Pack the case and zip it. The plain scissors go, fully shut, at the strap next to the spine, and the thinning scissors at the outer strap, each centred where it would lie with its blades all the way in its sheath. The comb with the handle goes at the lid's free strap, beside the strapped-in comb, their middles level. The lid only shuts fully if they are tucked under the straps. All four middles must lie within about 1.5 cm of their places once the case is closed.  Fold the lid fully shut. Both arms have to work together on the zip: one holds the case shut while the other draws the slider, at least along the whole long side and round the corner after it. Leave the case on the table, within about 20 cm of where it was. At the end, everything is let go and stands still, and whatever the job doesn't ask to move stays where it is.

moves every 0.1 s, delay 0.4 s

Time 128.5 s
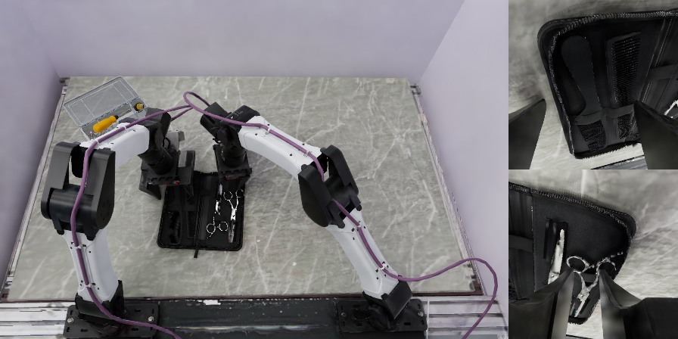C559 R497733380490599509598508520025 L460734375528596507596473494088

R502494499503503495500 L513504506502502496500
R502494499503502495500 L513504506502502496500
R501495499503502496500 L513504506502502496500
R501498499502501497500 L513504506502502496500
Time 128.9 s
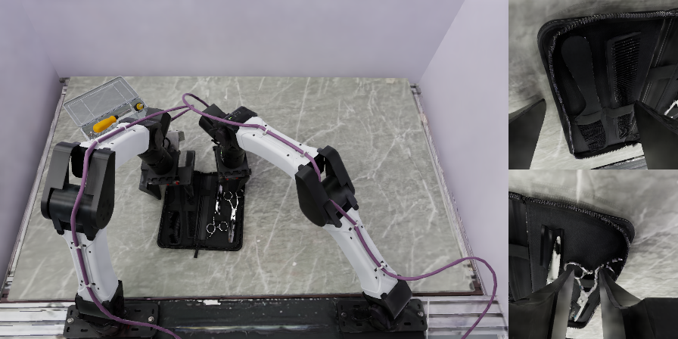C559 R497734380492599509598506519025 L460734375528596507596473494088

L513504506502502496500
R502500501 L513504506502502496500
R501500502 L513504506502502496500
L513504506502502496500
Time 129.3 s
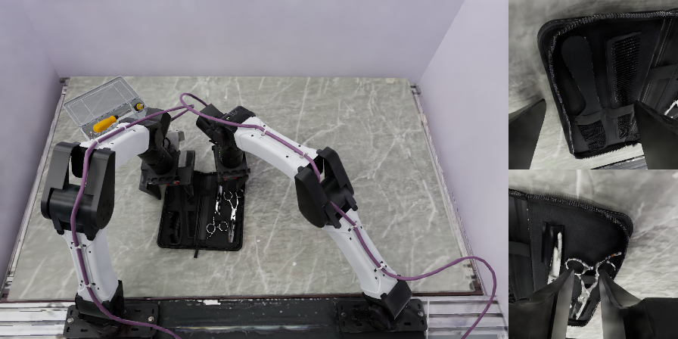C559 R497733380495599512598503518025 L460734375528596507596473494088

L513504506502502496500
L513504506502502496500
L513504506502502496500
L513504506502502496500
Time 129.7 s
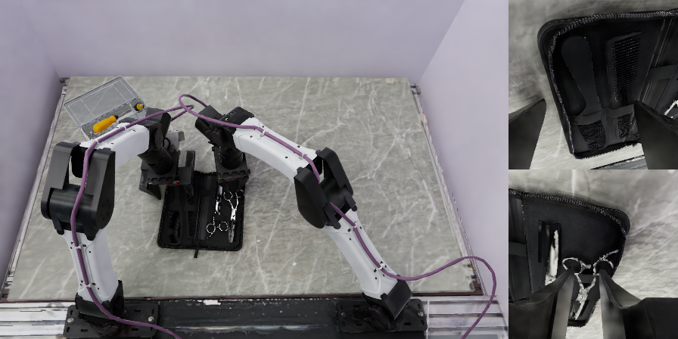C559 R498733379497599512599501517025 L460734375528596507596473494088

R499500499 L509500504502502496500
R498500497 L506497503502502496500
R499501497 L505496502502502496500
R499500497 L507494501502502496500
R500500497 L509492500502502496500
R500500497 L510492501502502496500
R501500497 L511492501502502496500
R501501497 L510493501502502496500
R501501497 L509493501502502496500
R500500497 L509496501502501496500
R500499498 L510498501502502496500
R498497499 L510501501502502496500
R498497499 L509503501502501496500
R498496499 L509503501502501496500
R498496500 L509503501502501496500
R499496500 L509503501502502496500
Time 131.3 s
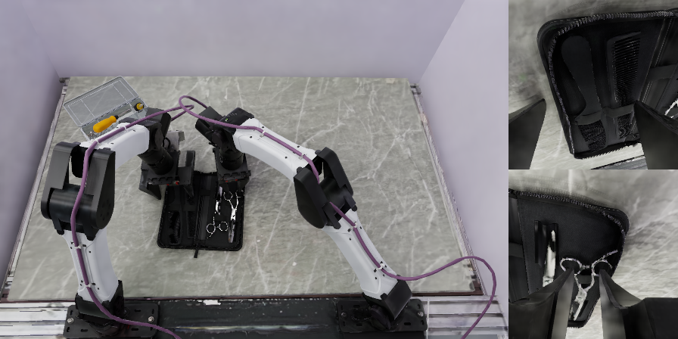C559 R498734379498599511599500517025 L460734375528596507596473494088

R499496501 L509503501502502496500
R499496500 L510503501502502496500
R499496500 L510503501502502496500
R500496501 L510503501502501496500
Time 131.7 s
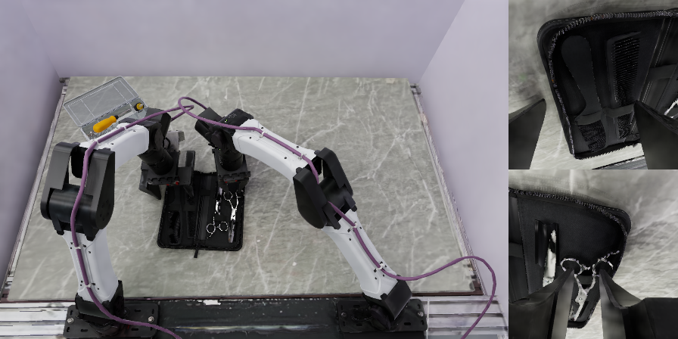C559 R498734378498599511599500517025 L460734375528596507596473494088

R500496501 L509503501502501496500
R500496501 L509503501502502496500
R500497501 L510503501501502496500
L510503501501502496500
L509503501501501496500
L509503501501501496500
L510503501501502496500
R501503500 L510503501501502496500
R501506499499500499500 L510503501501502496500
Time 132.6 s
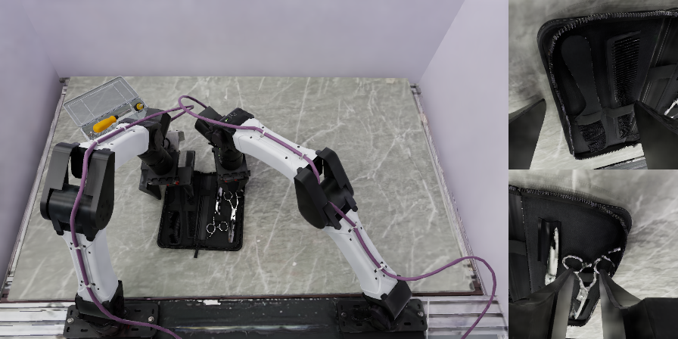C559 R498733379497599512599501517025 L460734375528596507596473494088

R502509498 L509503501501501496500
R502510498498500498500 L509503501501501496500
R502513498497500498500 L509503501501502496500
R502511499498500498500 L510503501501502496500
R502512499498500498500 L509503501501502496500
R501512499498500498500 L510503501501502496500
R502512499498500497500 L510503501501501496500
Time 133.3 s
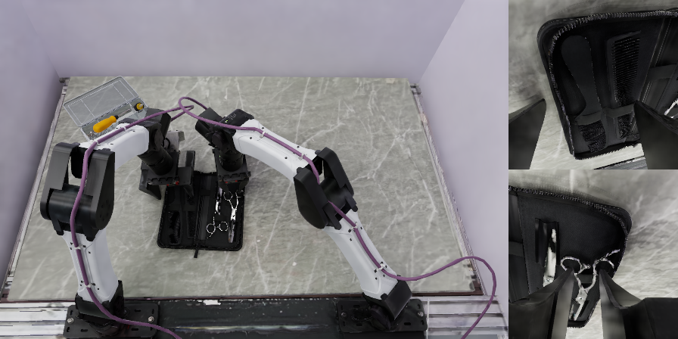C559 R498734378497599511599501517025 L460734375528596507596473494088

R502512498498500497475 L509503501501502496500
R502512499498500498475 L509503501501502496500
R501512499498500498485 L510503501501502496500
R501512500 L510503501501502496500
R501511498498500498500 L509503501501502496500
R501510499 L509503501501502496500
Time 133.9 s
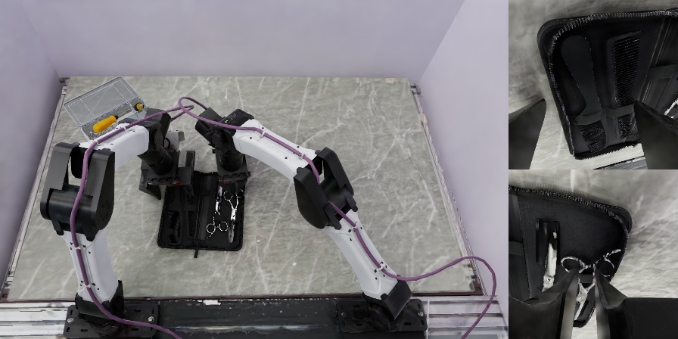C559 R498734378497599511599501517000 L460734375528596507596473494088

R500505500 L509503501501501496500
L510503501501502496500
R499499501 L510503501501502496500
R499499501 L510503501501502496500
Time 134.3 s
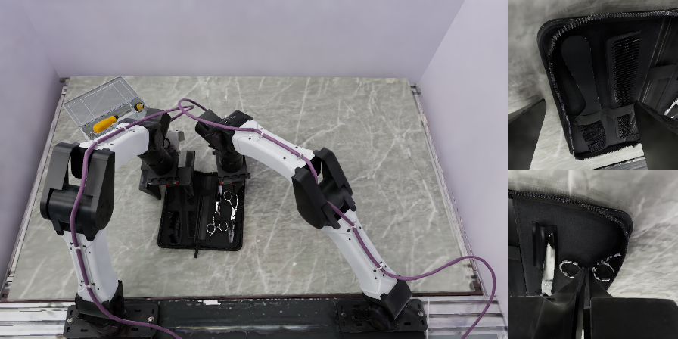C559 R498736378499599510599500517000 L460734375528596507596473494088

R499499501 L510503501501502496500
R499499501 L509503501501502496500
L509503501501501496500
L510503501501502496500
L510503501501502496500
L509503501501502496500
R500499500500500500526 L510503501501502496500
R500499500500500500526 L509503501501501496500
R500499500500500500523 L510503501501502496500
R499500500500500500519 L509503501501502496500
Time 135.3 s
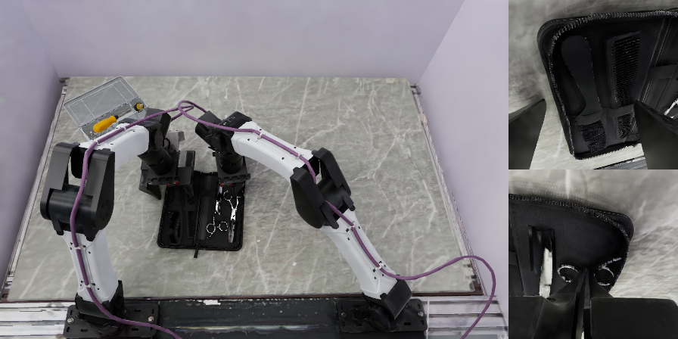C559 R498737378499600509599499517000 L460734375528596507596473494088

R499500500500500500518 L510503501501502496500
R499500500500500500518 L510503501501502496500
R500500501500500500518 L510503501501502496500
R500500501500500500518 L510503501501502496500
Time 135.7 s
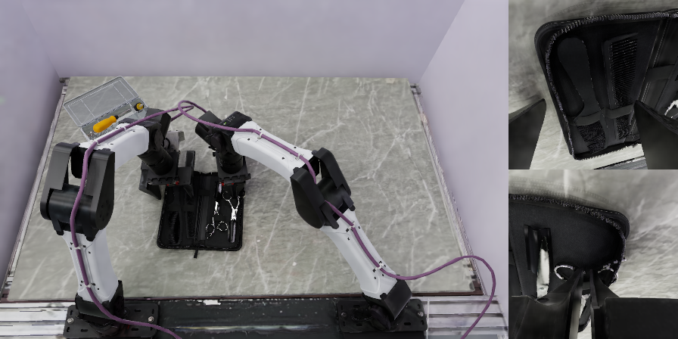C559 R499737378500600509599499517007 L460734375528596507596473494088

R500500500500500500518 L509503501501501496500
R500500500500500500518 L510503501501502496500
R500500500500500500518 L509503501501502496500
R500500500500500500518 L509503501501501496500
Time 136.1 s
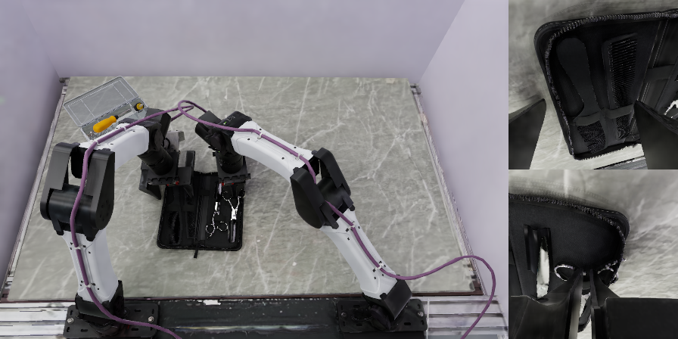C559 R499737378500600509599499517007 L460734375528596507596473494088

R500500500500500500518 L510503501501501496500
R500500500500500500518 L510503501501502496500
R500500500500500500496 L510503501501502496500
L510503501501502496500
L509503501501501496500
R500501500500500500505 L510503501501502496500
R501501500500500500505 L509503501501502496500
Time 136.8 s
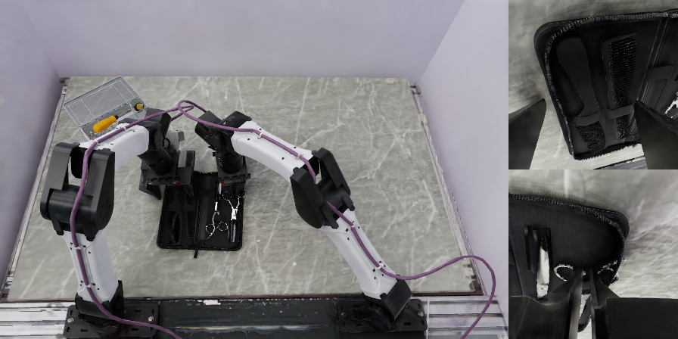C559 R499737378500600509599499517007 L460734375528596507596473494088

R501501500500500500505 L510503501501502496500
R500497500501500501505 L510503501501501496500
R499493500501500501505 L509503501501501496500
R499491499501500501505 L510503501501502496500
R500488498502500502505 L509503501501502496500
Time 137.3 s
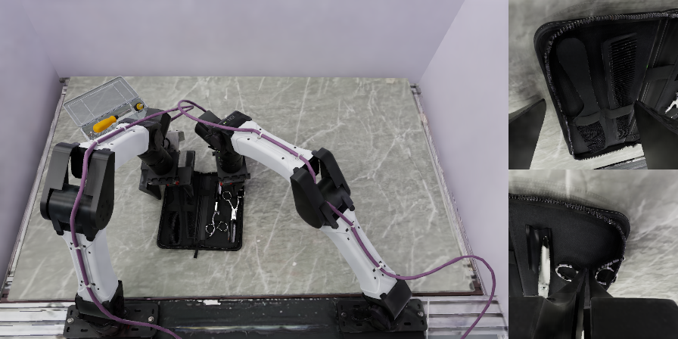C559 R498737378499600510599499517000 L460734375528596507596473494088

R500488497502500502512 L509503501501501496500
R500488495501500501512 L509503501501502496500
R500487495501500502526 L510503501501502496500
R499486496502500502523 L510503501501502496500
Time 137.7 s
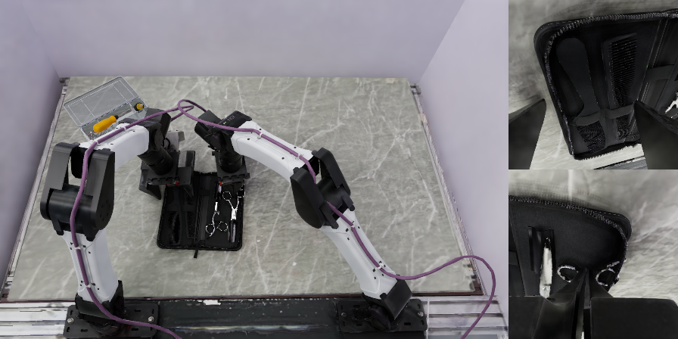C559 R498737378499599510599500517000 L460734375528596507596473494088

R499486496501500502523 L510503501501501496500
R499486496501500502522 L510503501501501496500
R499486496501500502522 L510503501501502496500
R499486496501499502522 L510503501501502496500
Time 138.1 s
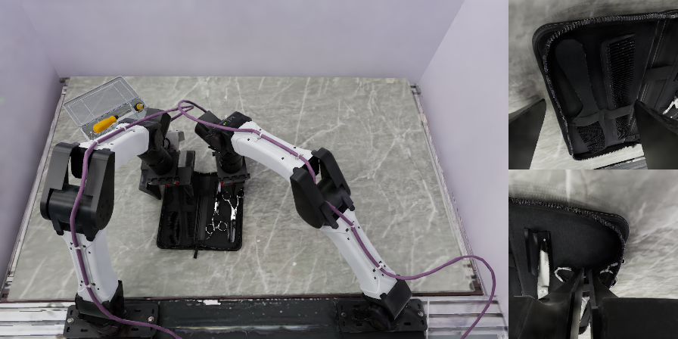C559 R498737378499599510599499517005 L460734375528596507596473494088

R499487496501499502522 L509503501501502496500
R499487497501499502522 L509503501501501496500
R499490498501499501521 L510503501501502496500
R501498499 L510503501501502496500
R504506499 L510503501501502496500
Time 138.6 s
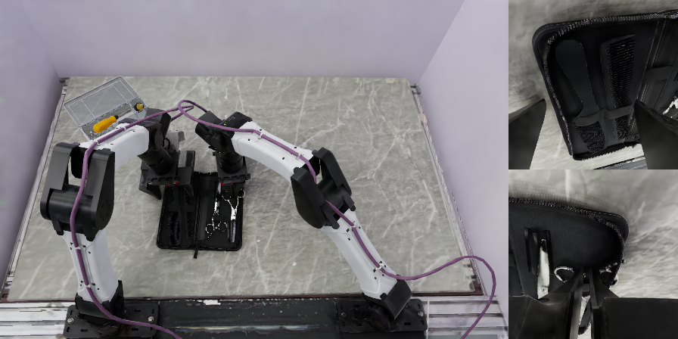C559 R498737378499599511599500516007 L460734375528596507596473494088

R505508500 L509503501501501496500
R504508500 L509503501501501496500
R504508500 L510503501501502496500
R504508500 L510503501501502496500
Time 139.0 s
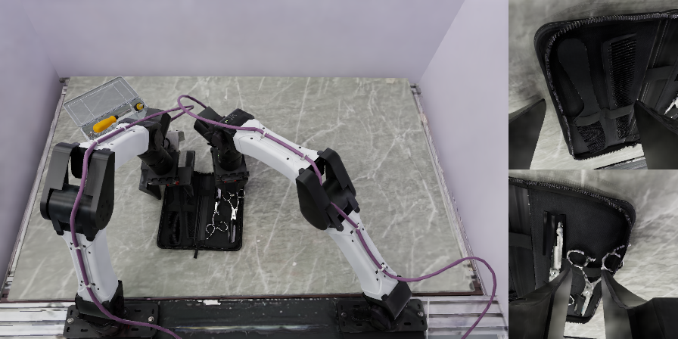C559 R496732378495599513598503517029 L460734375528596507596473494088

R503508501 L509503501501502496500
R503507501 L509503501501501496500
R502507501 L510503501501502496500
R502507500 L510503501501502496500
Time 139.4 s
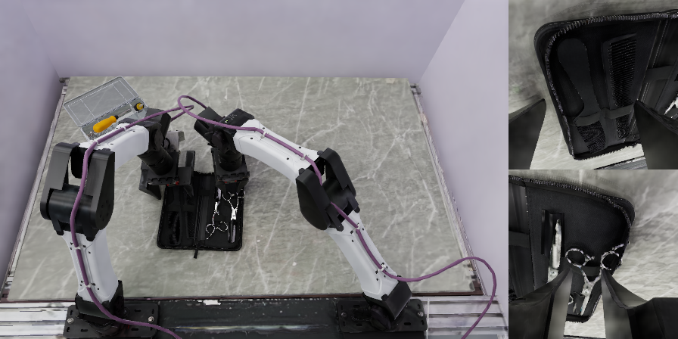C559 R497732377495599512599503517029 L460734375528596507596473494088

R501505500 L510503501501502496500
L509503501501501496500
L509503501501501496500
L510503501501502496500
L510503501501502496500
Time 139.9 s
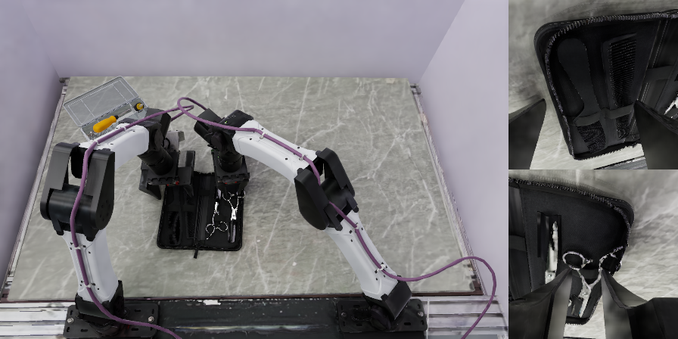C559 R497734377497599511599501517029 L460734375528596507596473494088

R500503500 L510503501501502496500
R501506500499500499500 L510503501501502496500
R501507499 L509503501501501496500
R501508499 L510503501501501496500
R501508499499500499500 L510503501501502496500
R500507500 L510503501501502496500
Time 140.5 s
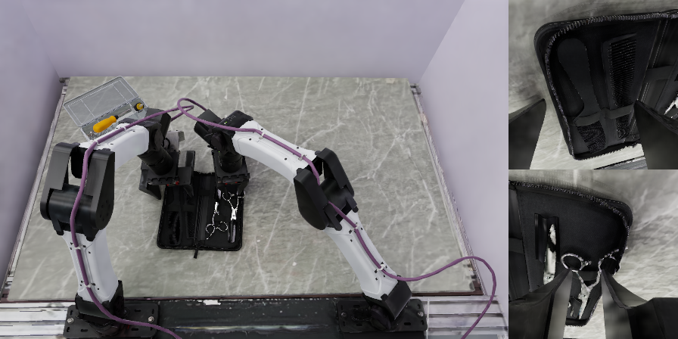C559 R498734377497599511599501517029 L460734375528596507596473494088

R501508499 L509503501501502496500
R501510499498500499500 L509503501501501496500
R501510498 L510503501501502496500
R501510498 L510503501501502496500
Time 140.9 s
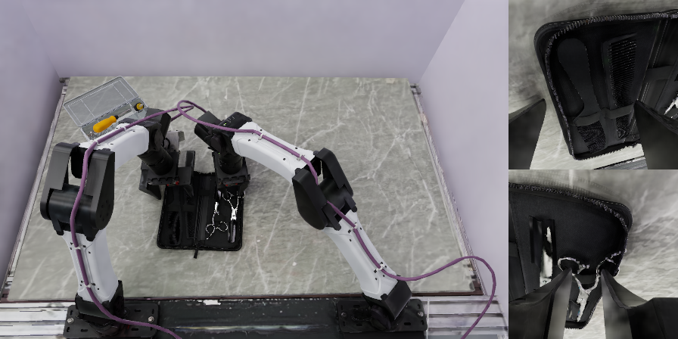C559 R498736377499599511599499517029 L460734375528596507596473494088

R500509497498500499494 L510503501501502496500
R500509497498500499494 L509503501501501496500
R499506498 L509503501501502496500
R499502499 L510503501501502496500
R499502499 L510503501501502496500
R499502499 L509503501501501496500
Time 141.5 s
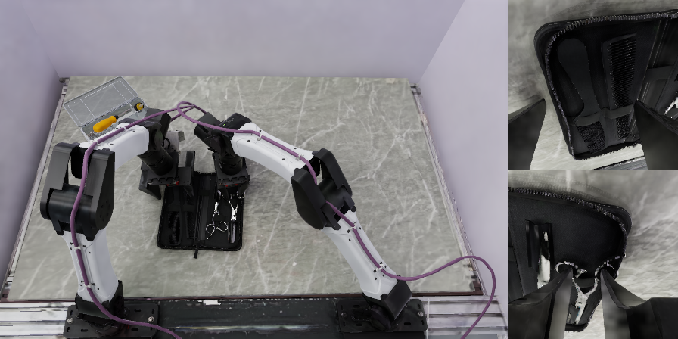C559 R499738377500600510599498517024 L460734375528596507596473494088

R499502499499500501494 L509503501501502496500
R499502499499500501494 L509503501501501496500
R499502499499500501495 L510503501501502496500
R499502498 L510503501501502496500
R499502498 L509503501501501496500
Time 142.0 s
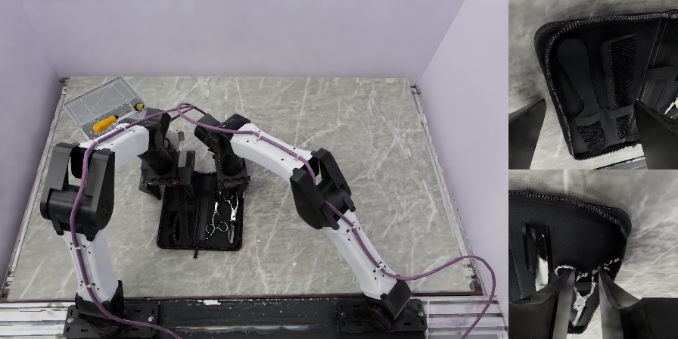C559 R499738377500600510599498517023 L460734375528596507596473494088

R499502498499500500488 L509503501501501496500
R500502498 L510503501501502496500
R500502499 L510503501501502496500
L510503501501502496500
L510503501501502496500
L510503501501502496500
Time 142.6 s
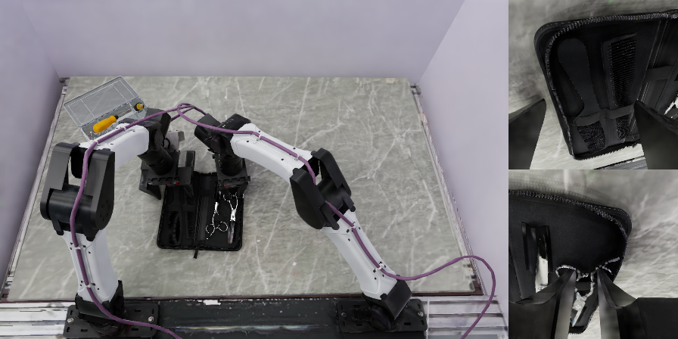C559 R499738377500600510599498517021 L460734375528596507596473494088

L510503501501501496500
L509503501501501496500
L510503501501502496500
L510503501501502496500
L509503501501501496500
L510503501501502496500
L509503501501502496500
L509503501501501496500
L509503501501502496500
R499498500 L510503501501502496500
R499494501501500501490 L510503501501502496500
R498492502 L509503501501501496500
R497490503502499502490 L509503501501502496500
R495490504502497502490 L510503501501502496500
R494491505502496502490 L510503501501502496500
R493490506502495502490 L509503501501501496500
R493490507502494502490 L510503501501502496500
R493490507502495502490 L509503501501502496500
R494491506502496502490 L510503501501502496500
R495490505503498502490 L509503501501501496500
R495490505503498503490 L509503501501501496500
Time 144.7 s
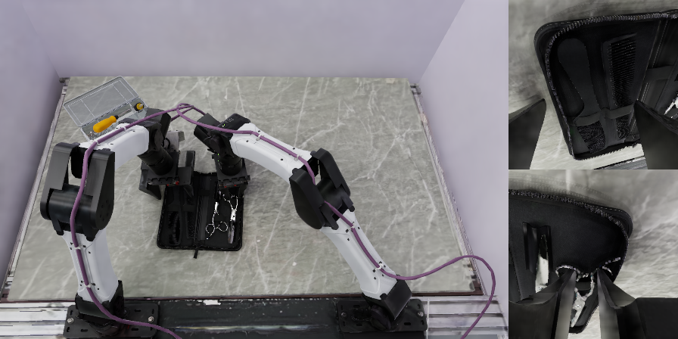C559 R499738377500600509598498519021 L460734375528596507596473494088

R495490505503498503490 L510503501501502496500
R495491505503498503490 L510503501501502496500
R495491505503499502490 L509503501501501496500
R496491505503499502490 L509503501501502496500
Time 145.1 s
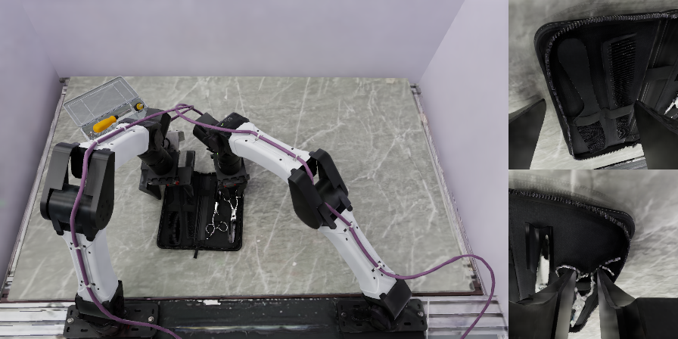C559 R498738377501600508598498521021 L460734375528596507596473494088

R496491504502500502490 L509503501501502496500
R496491504502500502490 L510503501501502496500
R496491504 L510503501501502496500
R497493503 L510503501501502496500
R499496501 L509503501501502496500
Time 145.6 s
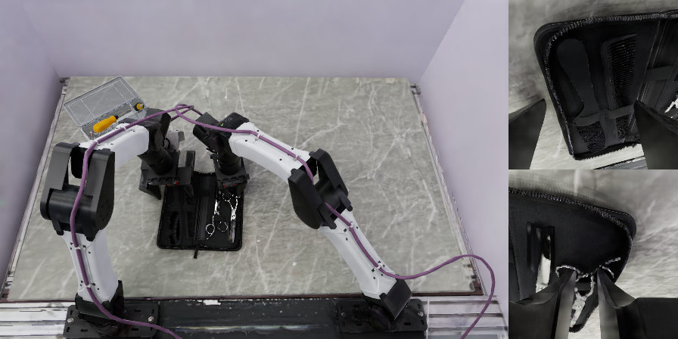C559 R498738377500600508597498522021 L460734375528596507596473494088

R501498499 L509503501501501496500
R502499499 L510503501501502496500
R501499499 L510503501501502496500
L509503501501501496500
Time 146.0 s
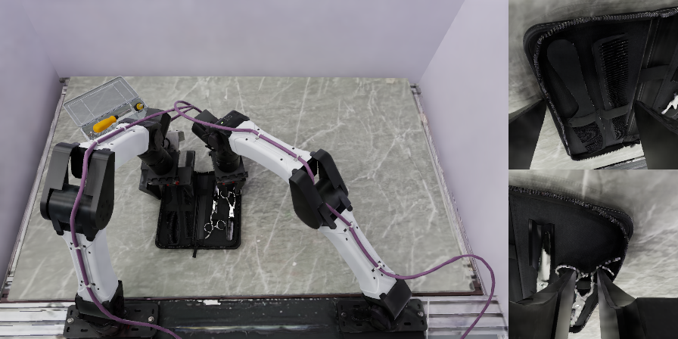C559 R496736379497599511597500523021 L460734375528596507596473494088

L509503501501502496500
L510503501501502496500
R501502499 L510503501501502496500
R502504498 L509503501501501496500
R502505498499500499490 L510503501501502496500
R501506498 L510503501501502496500
R501505498 L509503501501501496500
R499505500499499499490 L509503501501501496500
R497505501 L510503501501502496500
R496506502499498499490 L510503501501502496500
R496507501 L509503501501502496500
R497508500498497498490 L509503501501501496500
R498508499 L510503501501502496500
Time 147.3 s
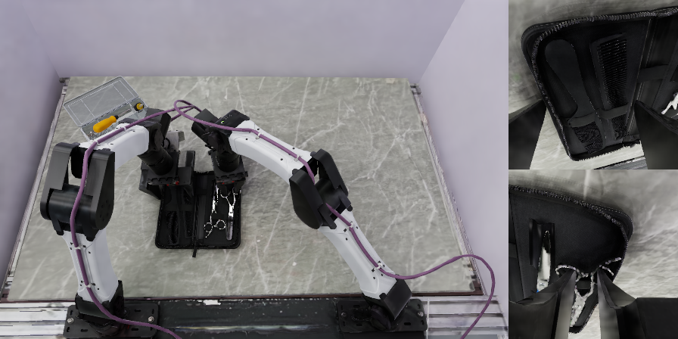C559 R496735379497599511597500523021 L460734375528596507596473494088

R498508498 L510503501501501496500
R499509497 L510503501501502496500
R499509498 L509503501501502496500
R499509498 L510503501501502496500
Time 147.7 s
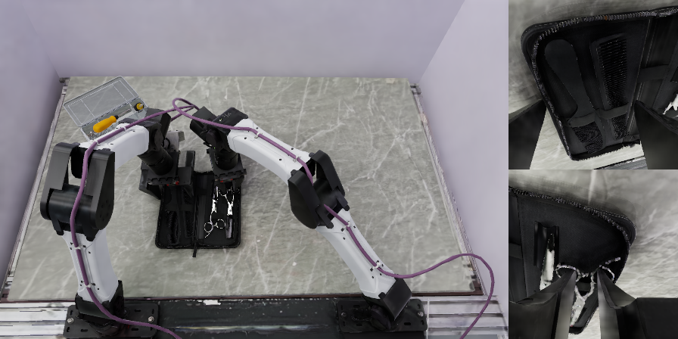C559 R495735380498599510597499524021 L460734375528596507596473494088

R499508498 L510503501501502496500
R499507498 L509503501501502496500
R498503499 L509503501501502496500
R497499499 L510503501501501496500
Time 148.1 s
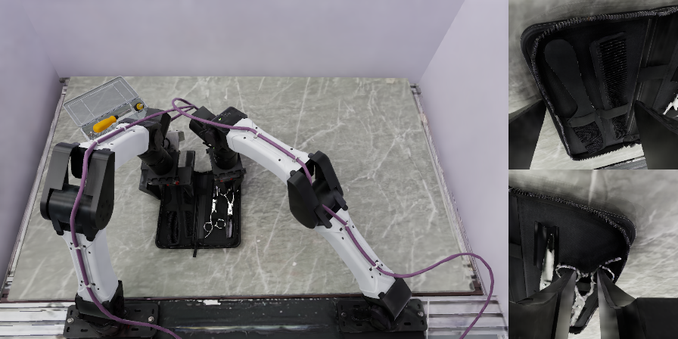C559 R496735380498599510597499524021 L460734375528596507596473494088

R497499500 L510503501501501496500
R497499500 L510503501501502496500
R497499500 L510503501501502496500
R497499500 L509503501501502496500
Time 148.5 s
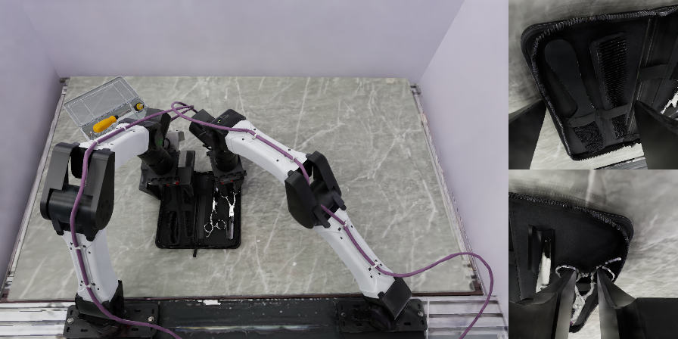C559 R496737379500600509597498525021 L460734375528596507596473494088

R497499500 L509503501501501496500
R498499500 L509503501501501496500
R498499500 L510503501501502496500
R498499500 L510503501501502496500
R498499500 L510503501501502496500
R498499500 L510503501501502496500
R498499500 L509503501501501496500
R498499500 L510503501501502496500
R498499500 L510503501501502496500
R498499500 L510503501501502496500
R498499500 L509503501501501496500
R498499500 L510503501501502496500
R498499500 L509503501501502496500
R498499500 L509503501501501496500
L510503501501501496500
L510503501501502496500
R498499501 L509503501501502496500
R498499502 L509503501501502496500
R498499503501498501490 L509503501501501496500
R498499504 L510503501501502496500
R498499505 L510503501501502496500
R497499505501498501490 L510503501501502496500
R497499506501497501490 L510503501501501496500
R497499506500497501490 L509503501501501496500
R497500506 L510503501501502496500
